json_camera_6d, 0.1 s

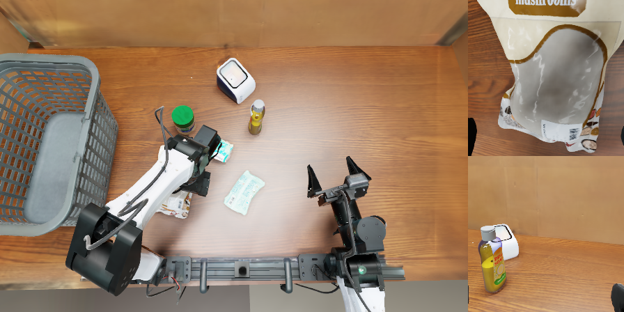R 239 24 730, -21 -92 32, 98 -20 7, 98. L -156 72 828, -35 27 90, 92 28 27, 97. Camera 896, 0 -33 -95
{"right": {"position": [0.239, 0.024, 0.730], "rotation": [-0.002, -0.327, -0.945, 0.977, -0.203, 0.068], "gripper": 0.098}, "left": {"position": [-0.156, 0.072, 0.828], "rotation": [0.174, -0.923, 0.344, 0.922, 0.276, 0.271], "gripper": 0.097}}

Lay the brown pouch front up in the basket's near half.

{"right": {"position": [0.239, 0.023, 0.730], "rotation": [-0.003, -0.325, -0.946, 0.977, -0.203, 0.067], "gripper": 0.098}, "left": {"position": [-0.157, 0.060, 0.818], "rotation": [0.174, -0.939, 0.298, 0.919, 0.263, 0.293], "gripper": 0.098}}
